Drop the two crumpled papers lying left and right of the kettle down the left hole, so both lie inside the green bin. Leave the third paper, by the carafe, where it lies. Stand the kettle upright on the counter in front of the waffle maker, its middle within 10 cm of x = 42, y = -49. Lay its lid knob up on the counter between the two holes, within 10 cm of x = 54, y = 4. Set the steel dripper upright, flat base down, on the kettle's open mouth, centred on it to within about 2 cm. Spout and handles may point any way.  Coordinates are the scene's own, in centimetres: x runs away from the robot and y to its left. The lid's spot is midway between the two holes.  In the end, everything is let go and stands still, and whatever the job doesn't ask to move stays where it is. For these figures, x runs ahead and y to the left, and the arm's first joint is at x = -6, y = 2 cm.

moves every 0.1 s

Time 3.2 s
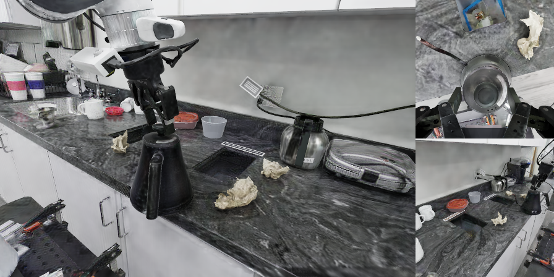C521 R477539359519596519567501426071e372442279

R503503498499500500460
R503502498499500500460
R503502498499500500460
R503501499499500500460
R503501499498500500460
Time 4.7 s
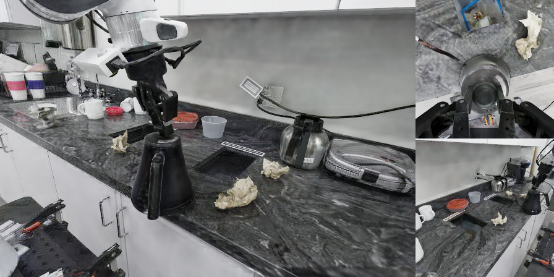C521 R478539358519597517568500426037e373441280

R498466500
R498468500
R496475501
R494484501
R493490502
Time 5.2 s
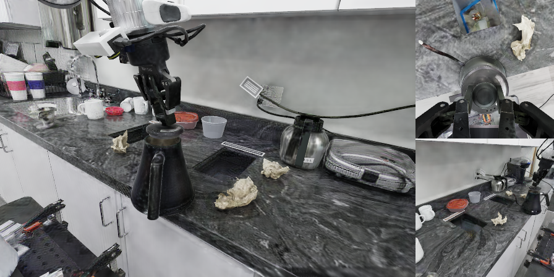C521 R479533358520597516567498426037e372442279

R493491502
R493491502
R494491502
R495493503
R496496503
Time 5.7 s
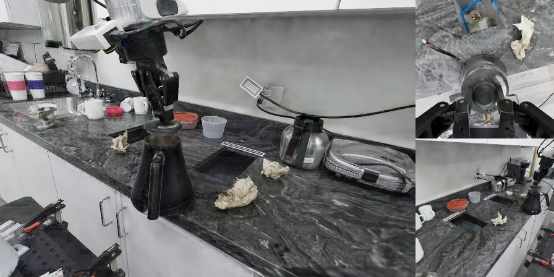C521 R478531358520597516568498426037e370443278

R497499503
R498501503
R499502502
R499503501
R500503501
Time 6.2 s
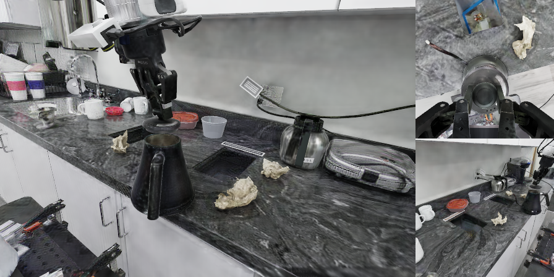C521 R477530358520597517567500426037e370444277

R500503500
R500503500
R501502500
hold
hold
hold
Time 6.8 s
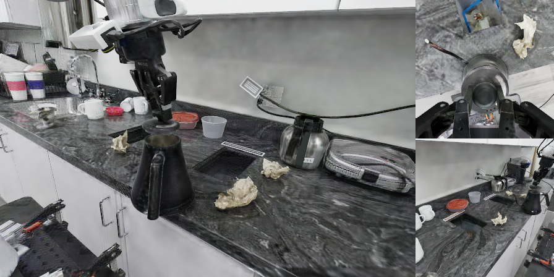C521 R477531358519597517567500426037e371443278

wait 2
R505498514
R509497527
R512496541
R515496549
R518497552
R516498538
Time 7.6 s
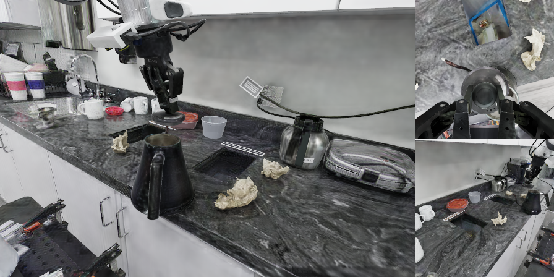C521 R479529372519596518567500426037e379438284

R516499538
R517498540
R517497546
R514498537
R512503539
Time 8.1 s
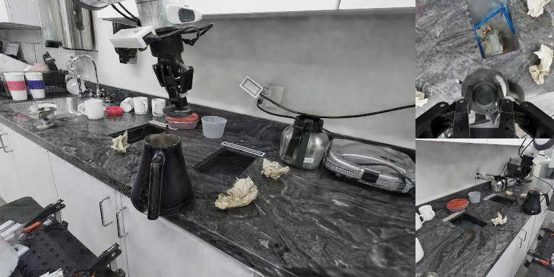C521 R483529385519597517567500426037e389433294

R511507541
R510509547
R509507537
R506513537
R505518537
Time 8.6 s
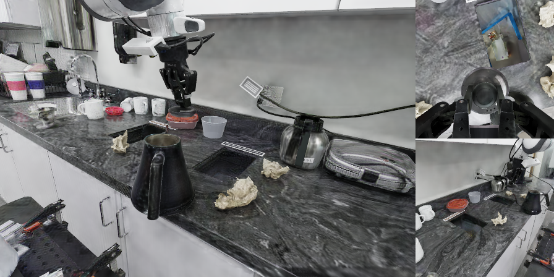C521 R485532398519597517567500426037e397430304

R502522541
R502518532
R500522532
R499525532
R497529534
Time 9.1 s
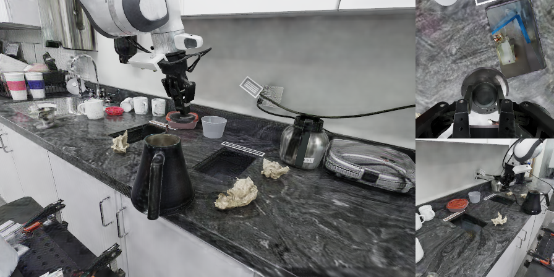C521 R483541410519597517567500426037e403430315

R498523527
R498525528
R498526529
R497529533
R498523526
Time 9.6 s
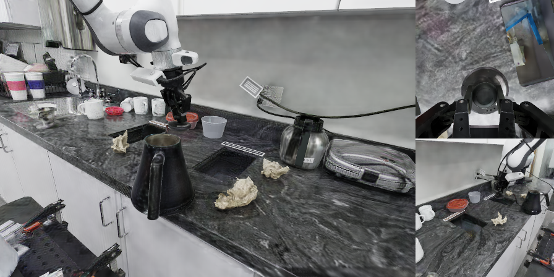C521 R480551420518597517567501426037e409432325

R498526527
R499527529
R498530533
R499524526
R499525526
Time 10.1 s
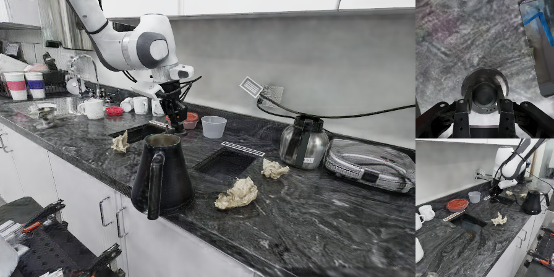C521 R477562429518597517567501426037e415435335

R500524524
R501522523
R501518520
R502516516
R503514512
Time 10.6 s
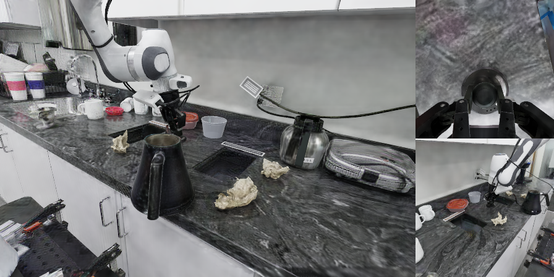C521 R475569435518597517567501426037e419438342

R503512509
R503510507
R504509505
R504508504
R505507503
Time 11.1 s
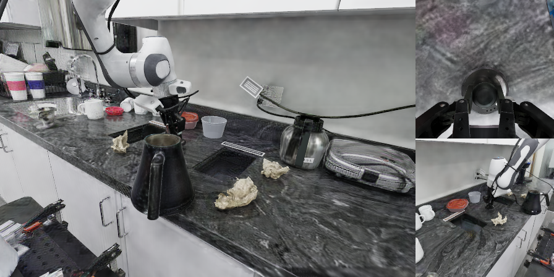C521 R475574437518597517567501425037e421441346

R505507502
R505506501
R505504501501499498525
R505501501501499498525
R505500500500499498525
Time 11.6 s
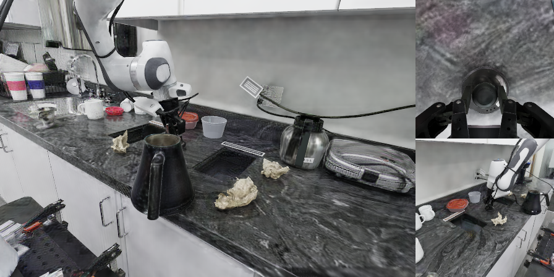C521 R475576438518597517567501426048e422442348

R505500499500499498518
R505500499500499498508
R504500499
R502500500
hold
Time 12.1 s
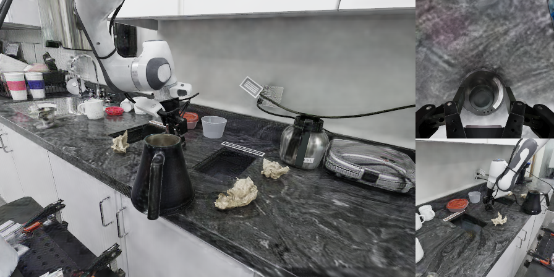C521 R476576438519597517567500426062e422442348

hold
hold
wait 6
R500486498
R500471496500501501500
R499455478500501504500
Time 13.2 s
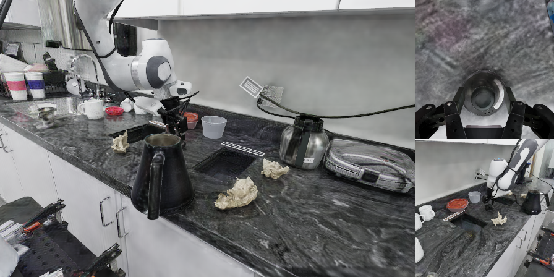C521 R476575439520596518567500426062e421441347

R497443459500501508500
R494437441499500510494
R492452448499499508494
R487454443499499508500
R483457439500499509500
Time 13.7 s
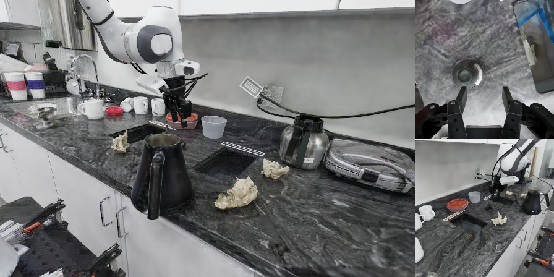C521 R479556425512598518564506423055e413433330

R483454433500499511500
R485457433500498510495
R486462436501498509495
R485469441501498508500
R485479456501498507500
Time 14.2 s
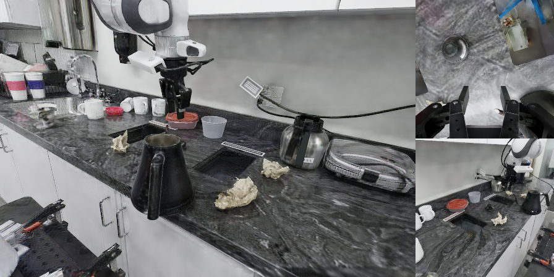C521 R478542405503598518562512423050e402430314

R485485457501498507500
R485488455502498508500
R486489450502498508500
R488490458502498507500
R487492457502498507500
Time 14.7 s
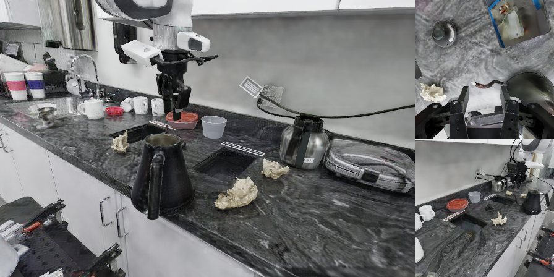C521 R477539390497598517561516422050e396430304

R486494455502498507500
R486496453502499507500
R487496459503499506500
R487498463503498505500
R487499468502498505500
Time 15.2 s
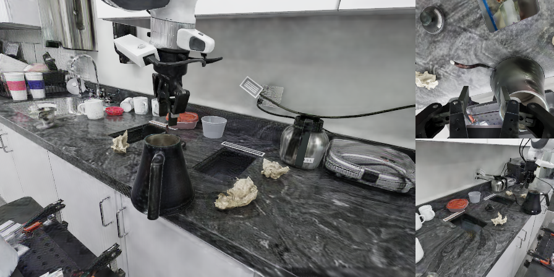C521 R476538376491598518558520421050e392432298

R488500472502497505500
R489500475502497504500
R490500478502497503500
R490499481501498503500
R490499483501498502500
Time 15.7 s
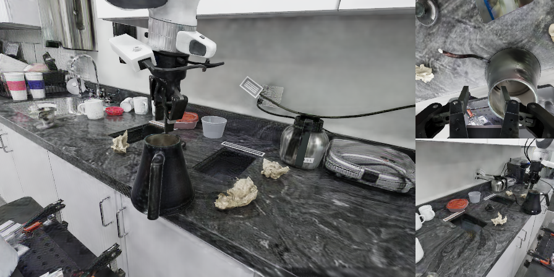C521 R475539369488597520557523421050e390432295

R491498484501497502500
R491499484501497502500
R492499483501497502500
R492498485501497502500
R492498489501497501500
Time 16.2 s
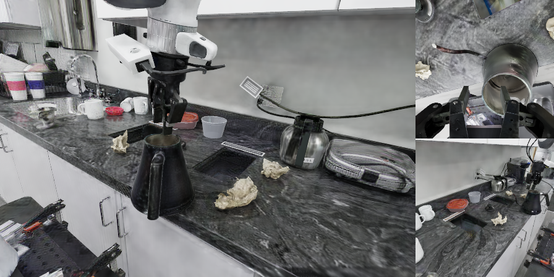C521 R475540366486597520557524421050e389433294

R492497492501497501500
R492497493500497501500
R492497493500497501500
R492497493
R494497494
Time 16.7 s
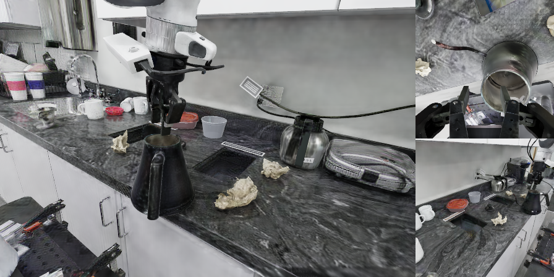C521 R474540365485597520558525422050e388433294

R495498496
R497499499
hold
hold
hold
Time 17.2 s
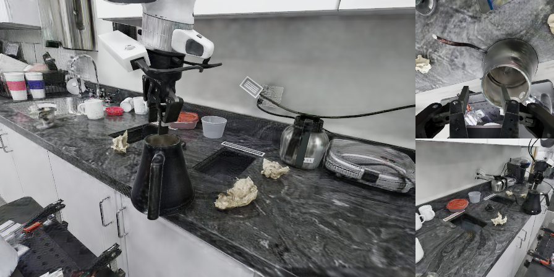C521 R473539364485597520559525423050e386433293

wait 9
R502499501
R502499501
R502499501
R501499501
hold
hold
hold
R498509503
R497518505
R495525506
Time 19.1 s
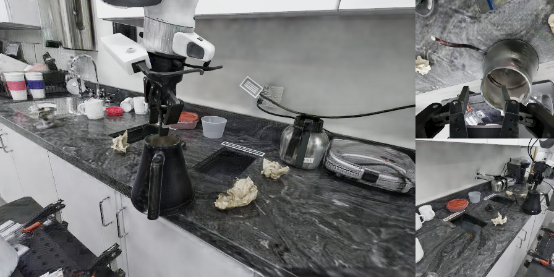C521 R473541364485597520558525422050e387433294

R493529507
R493527507
R493522506
R494516506
R495512505
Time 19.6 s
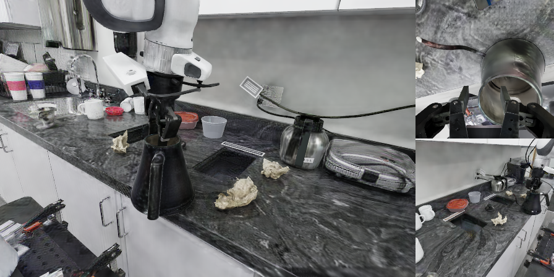C521 R472548365484597519557525421050e391432297

R495508504502498499460
R495505504502498499460
R495504503502498499460
R496503503501498499463
R496503503501498499473
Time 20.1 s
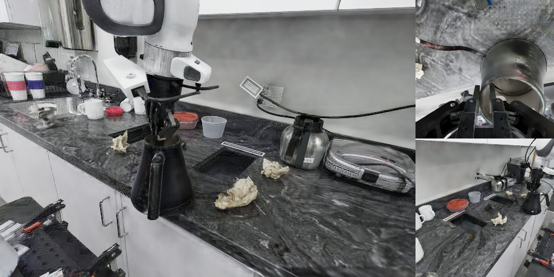C521 R472550366484597519557525422012e391432297

R496503503501498499483
R496503501501498499493
R497503499501498499494
R497503498501499499495
R497503498500499499495
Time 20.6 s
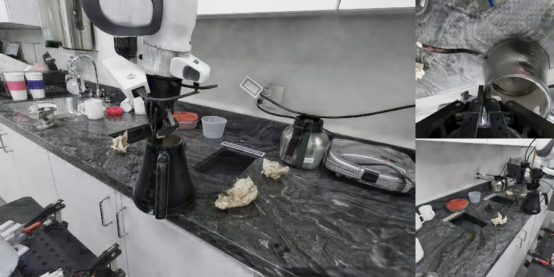C521 R472550367485597520558525423006e391432297

R497503498
R497503498
R497503498
R497503498
R497495498
R497488498
R497473498
R498458498
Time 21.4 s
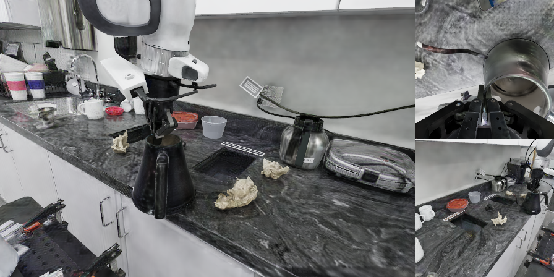C521 R471550367485597520559525423006e391432296

R499458499
R502462499
R503471499
R503478498
R503481497498502500495
